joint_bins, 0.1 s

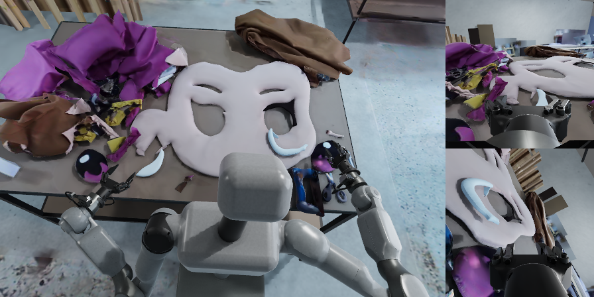R joints 32 -30 -80 115 15 12 -10, 467 -460 128, 93 23 -30, 37 -39 85, 49. L joints 93 -70 -103 -117 -24 30 77, 289 457 119, 90 -36 -25, -37 -93 2, 89. Camera -178 27 1196, 49 1 -87, 5 -100 2

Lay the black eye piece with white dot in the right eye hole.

126 126 130 120 115 144 126 141 128 128 128 128 128 128 128 255
